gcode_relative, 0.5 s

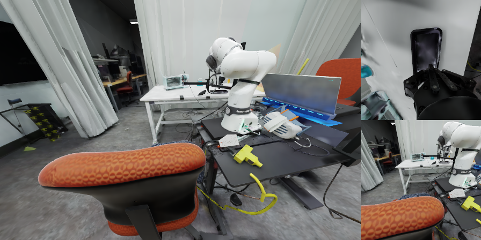R 774 -333 75, 37 -8 -93, -90 24 -37, 0. Camera -469 408 364, 87 -14 -48, -19 -98 -5

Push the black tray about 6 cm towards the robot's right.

G91 G1 X-0.5 Y0.7 Z-24.7 A0.1 B-0.1 C0.1 S0.0
